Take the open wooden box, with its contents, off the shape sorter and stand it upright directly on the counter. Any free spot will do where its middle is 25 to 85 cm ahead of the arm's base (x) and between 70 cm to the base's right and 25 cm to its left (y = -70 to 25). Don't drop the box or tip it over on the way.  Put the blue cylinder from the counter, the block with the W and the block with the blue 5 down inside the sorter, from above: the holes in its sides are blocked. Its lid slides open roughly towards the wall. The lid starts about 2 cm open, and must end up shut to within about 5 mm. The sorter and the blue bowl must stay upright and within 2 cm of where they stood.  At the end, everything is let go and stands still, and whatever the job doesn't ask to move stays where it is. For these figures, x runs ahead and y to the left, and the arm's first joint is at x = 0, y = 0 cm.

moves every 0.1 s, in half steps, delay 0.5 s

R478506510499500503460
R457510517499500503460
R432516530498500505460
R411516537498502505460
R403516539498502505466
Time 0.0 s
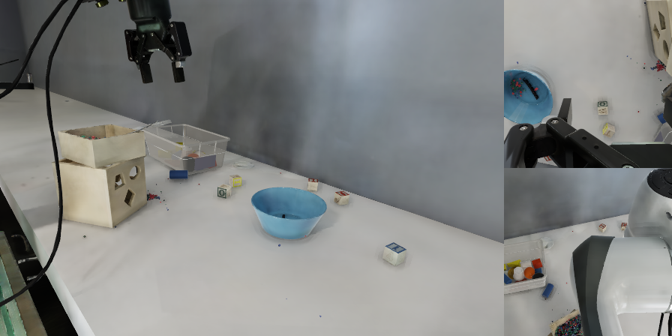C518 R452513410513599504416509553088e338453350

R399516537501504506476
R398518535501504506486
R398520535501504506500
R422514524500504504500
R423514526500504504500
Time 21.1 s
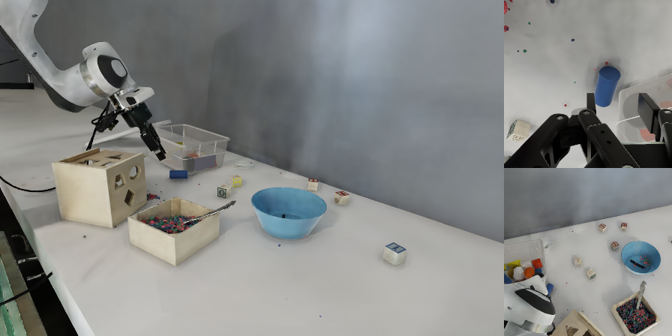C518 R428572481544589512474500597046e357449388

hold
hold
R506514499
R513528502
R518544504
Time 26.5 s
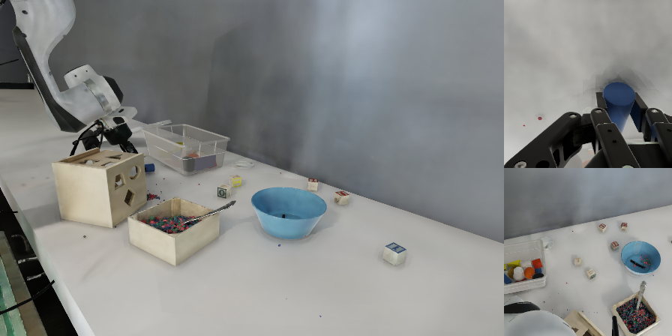C518 R407588492537590524444501583029e373452394

R506502510
R506502510
R505502509
R503502505
hold
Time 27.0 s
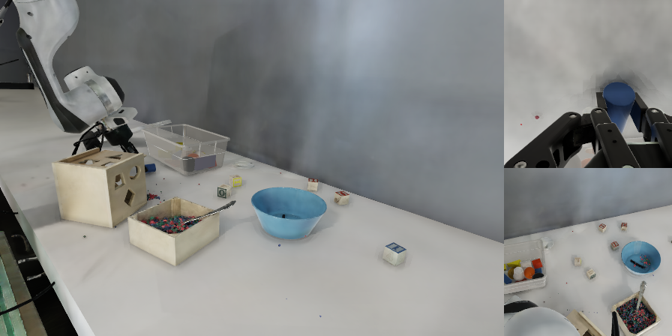C518 R407589493538589525444501583029e375453395

hold
hold
hold
R500502500501500502516
R500502500501500502516
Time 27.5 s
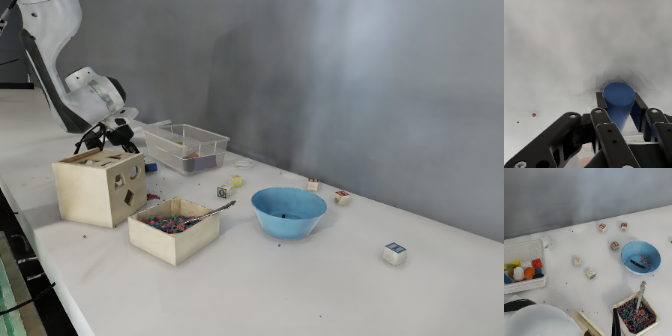C518 R408589494539589526444500583029e376453395

R500502500501500502516
R500500500500500500509
R502492503
R502488503
R504488502
R502488503
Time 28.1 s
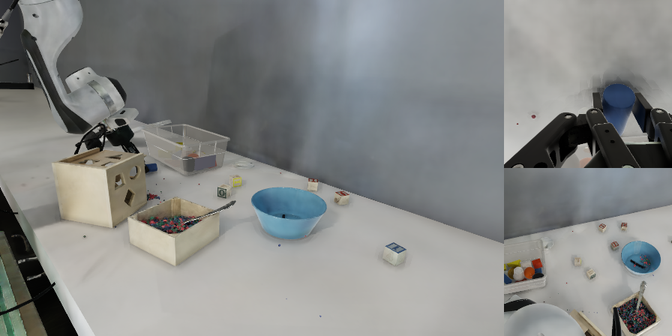C518 R408589494538589525444500583040e376454396

R501490502
R500492500
R499494498
R499494498
R498498497
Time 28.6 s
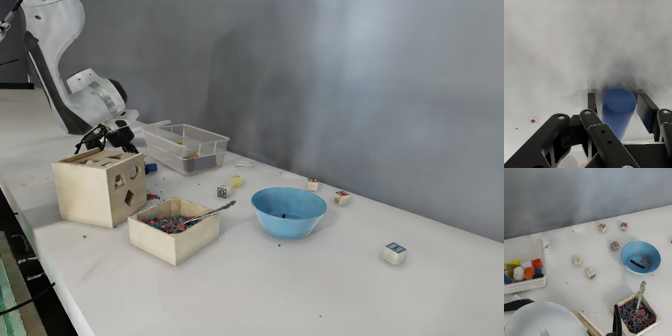C518 R408590494537589525444500583045e377454396

R498500497
R499502494
R499504494
R499504494
R499504494
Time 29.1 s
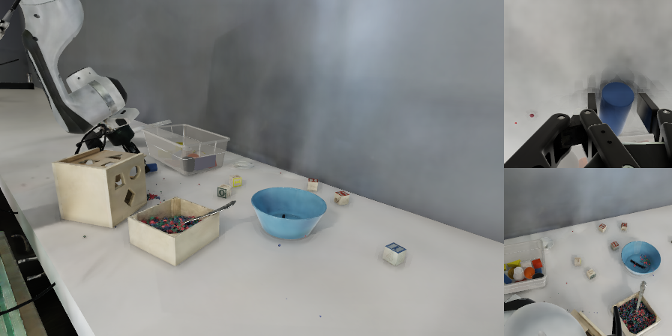C518 R408589495538589526444500583045e377454396

R500502496
hold
hold
hold
R495478496
R488458491
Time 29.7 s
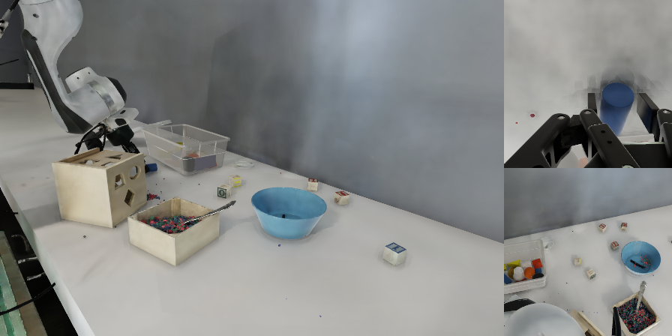C518 R408589495538589526444500583045e376453395

R482428485501500502500
R482410480501500502500
R490422478
R498414471502504496500
R497428474502504499500
R495404471503510505500
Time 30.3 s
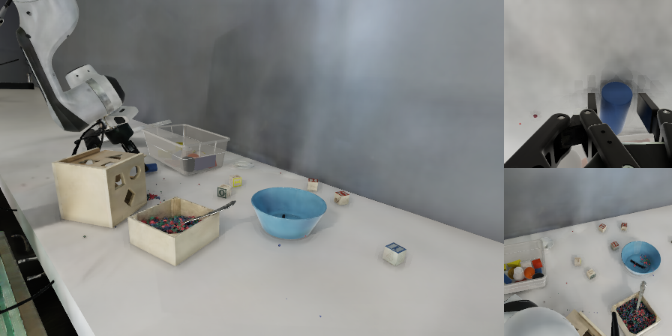C518 R407587494537590525446499584045e372452394

R496386461503516510500
R492366454502520515500
R492366433503526517540
R494374416503530521540
R498406407503528521540
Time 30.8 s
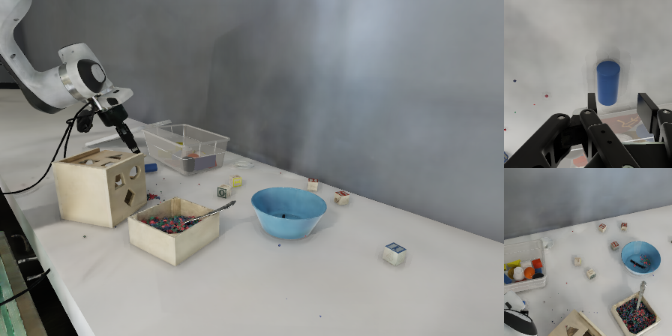C518 R404573491535591524452496588045e351449386

R503438404503524521531
R507466402502522520522
R510490400499520519512
R510500400501520518500
R510506400501518518500
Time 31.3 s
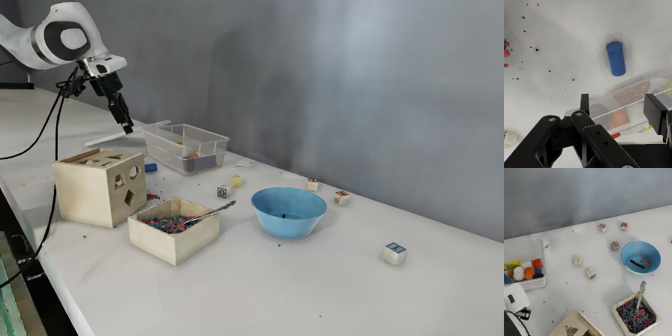C518 R404550481528594520471488595062e335450368

R505506428501510513500
R507504427500510512500
R507504423501514513500
R512506411502518515500
R513504430500512512500
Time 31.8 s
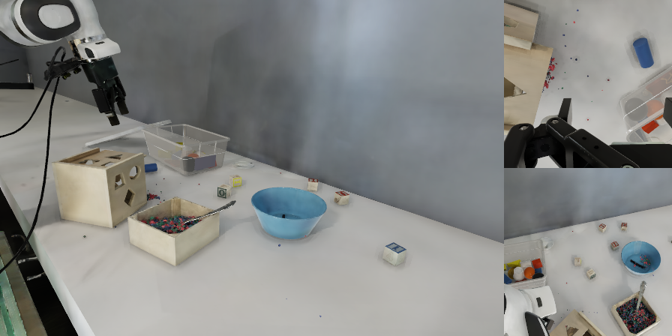C518 R406543463520596518491483598088e327455354

R515504425500514512500
R515504420501514513500
R518504410502518515500
R516504427501512511500
R514512435500510509500
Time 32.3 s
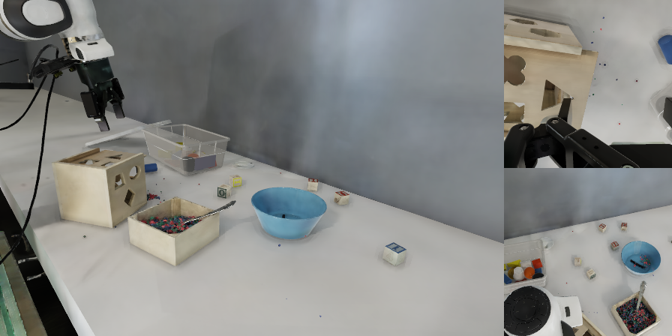C518 R407544448514597518505481598088e321460346

R512520445499508507500
R512524447498508508500
R512524452498506508500
R513520458499504507500
R512518468
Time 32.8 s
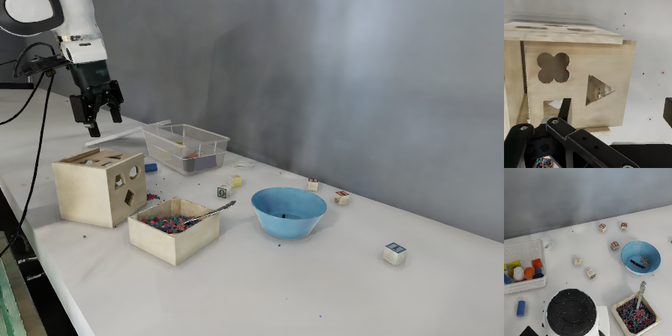C518 R408544436508598519517480597088e316464342

R510518476
R509520483
R510520485497498502500
R514522488
R516520488
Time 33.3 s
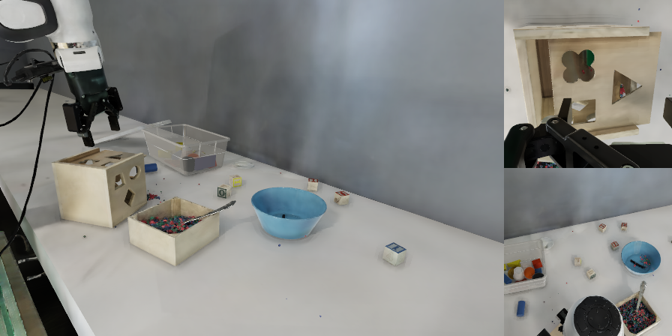C518 R409548428505598520525480595088e312467341

R517514490
R517510493
R518506495
R519504496
R519504496
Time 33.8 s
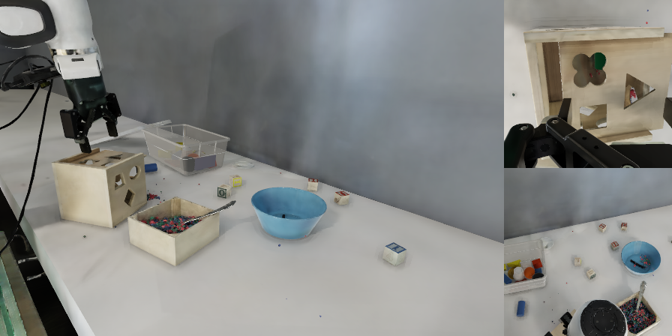C518 R408551426503598519526481595088e312468341

R518504495e501488522
R516504496e501488522
R512504498
R507502501
R502500503
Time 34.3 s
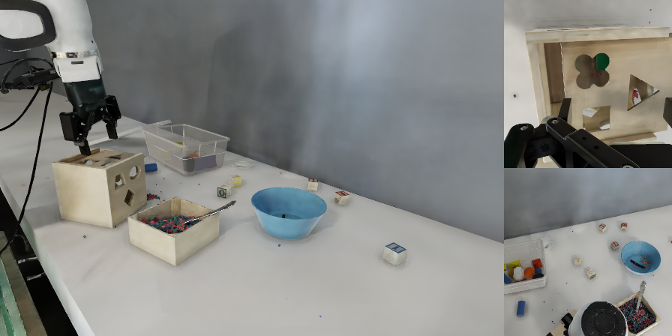C518 R408552425503598519526481595088e312468341

R500496504
R500494504
R500492504
R501494502
hold
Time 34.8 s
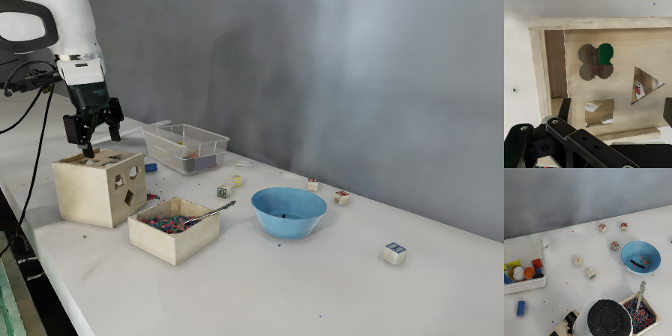C518 R411553424503598519525481595088e312467343

hold
hold
R496500498
R496500498
R495512496
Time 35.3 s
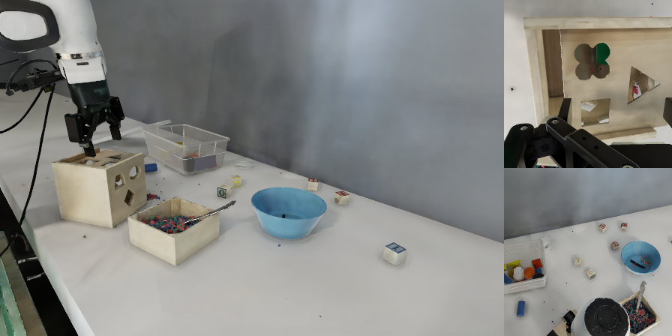C518 R411553425504598519524481595088e312466344

R493522492
R493522492
R492528491
R495530491
R496526493
R499526494
R502526495
R502524495
R502526496
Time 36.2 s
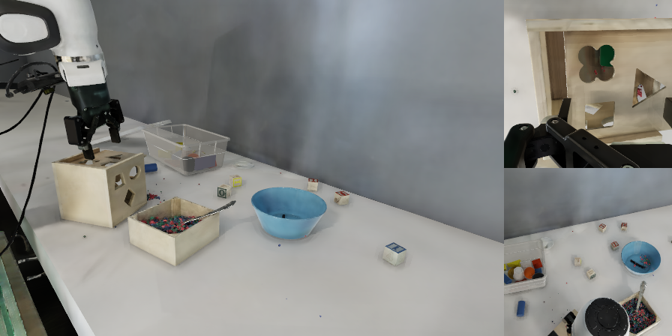C518 R410554424502598518525482595088e312466344

R501528497
R502528499
R502522499
R502518499e493502504
R502514499e493504504
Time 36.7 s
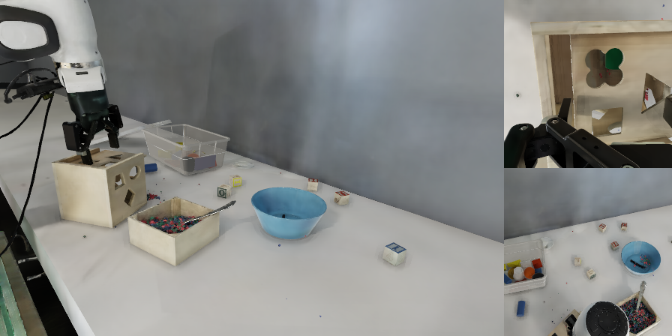C518 R409557423502598517526483595088e312466344

R502512499
R503512498
R502512499
R501510497
R499506498
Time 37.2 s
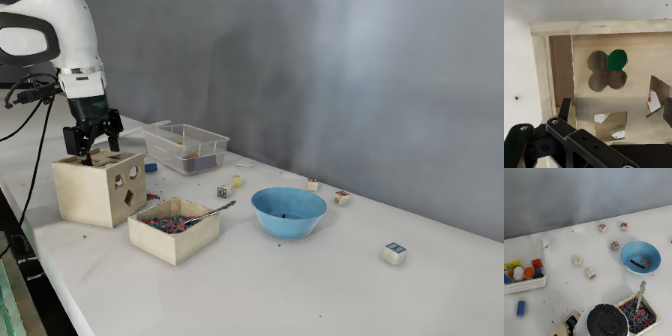C518 R409560423502598518526483595088e313465345

hold
hold
hold
hold
hold
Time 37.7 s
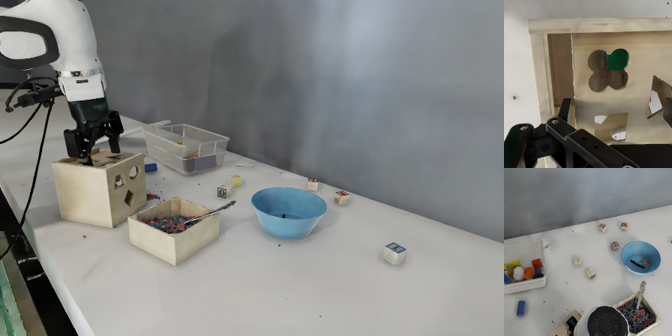C518 R410561423503598518525482595088e312465345

hold
hold
hold
hold
hold
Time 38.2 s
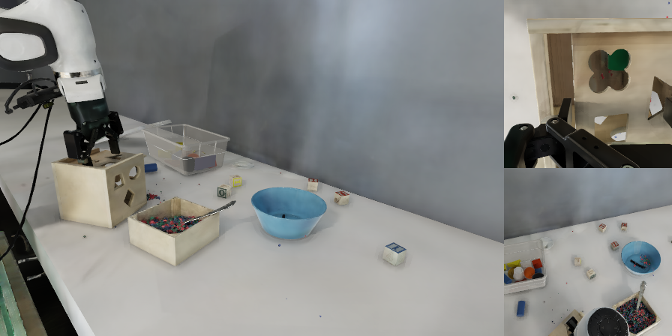C518 R410561423503598518525481595088e312465345

R503502510500498500500
R504504519502498499500
R508502535506498499500
R512502546511498499500
R514502557511498499500
R513502564511498499500
R515502572507498501500
R516500576
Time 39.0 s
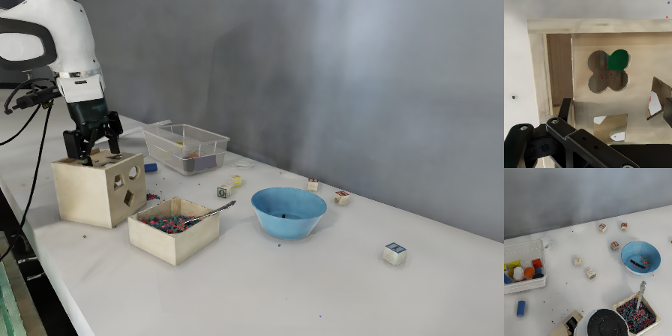C518 R410561424504598519525481595088e312465345

R515498567
R516498565
R516496560
R515496558e549466546
R513496555e544470542
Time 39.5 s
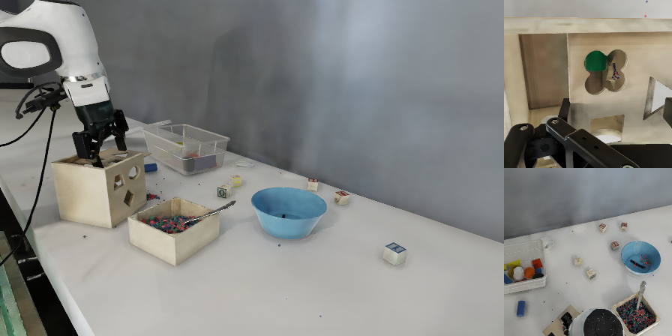C518 R412562430506597525524475594088e316463346

R512496546
R514494540
R514494538
R514494538501506502500
R514492538501506502500
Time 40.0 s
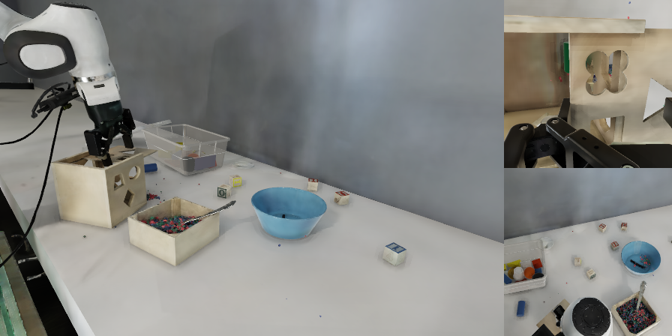C518 R413562439506597525522474594088e323457351

R513492534501506502500
R511492528501506502500
R509494525501506502500
R508494523
R508494523
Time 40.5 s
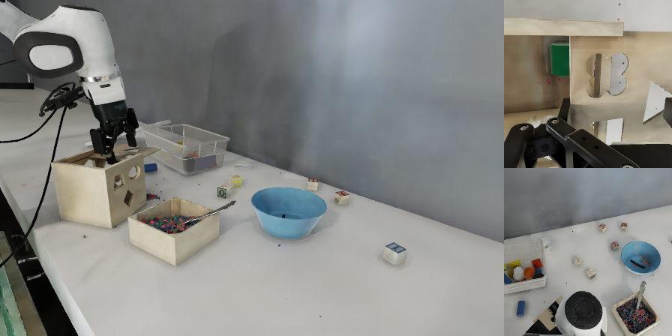C518 R414562443505597525521474594088e327455354

R507494521
R506494519
R503496514
R502498508
R500498504
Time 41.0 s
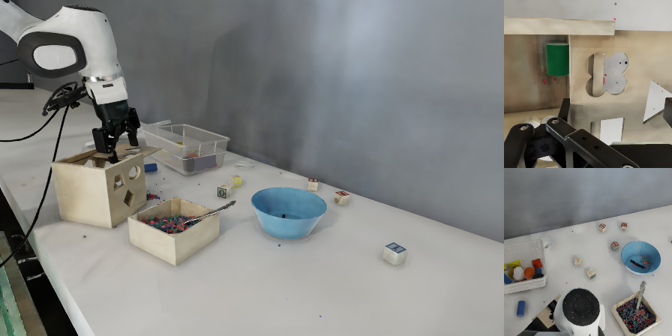C518 R415562444505597525522474594088e328454356

hold
hold
hold
hold
hold
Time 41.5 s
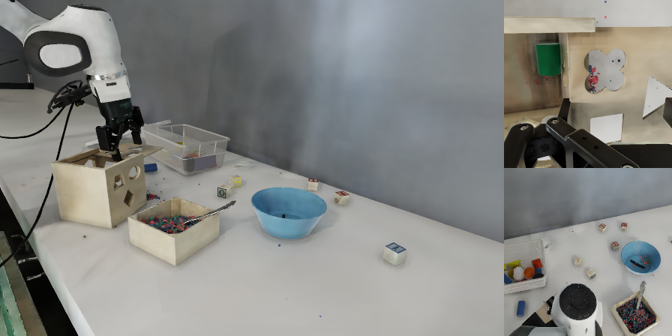C518 R416561446505597525524474594088e330453357

hold
R498500497
R498500497
R498500497
R497476490
R496454484
R493422456
R492398429497496499500
R523412439492488498500
R553434461489480497500
R573464484487474498500
R589494507485472502466
R598512523483470503466
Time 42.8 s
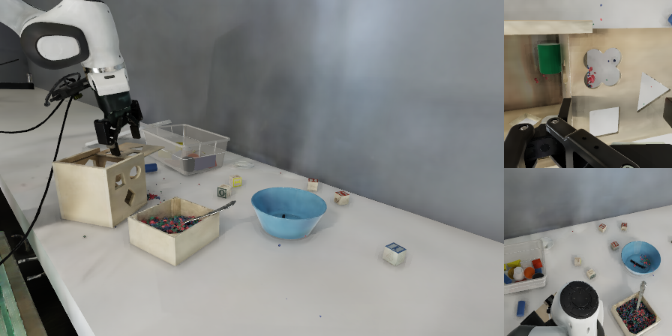C518 R415557446505596526524473593088e328454355

R602522534481468504468
R583522529484474504479
R587524531486474503489
R592524533487474501500
R601522537487470501500
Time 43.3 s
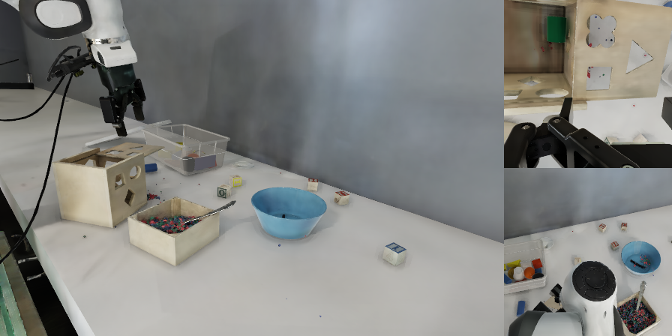C518 R423543442506597525514475596081e327455353

R583520529488476500500
R586522530488474500500
R589524532488472500500
R598524534488470500500
R581520525489476501500
